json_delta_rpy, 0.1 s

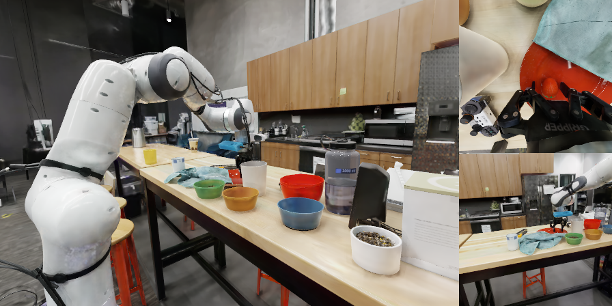R 672 -31 22, -1 1 -100, 45 89 0, 66. Camera -179 -478 294, 84 52 -16, 52 -85 -6

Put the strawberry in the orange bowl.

{"arm": {"grip": 0.71}}
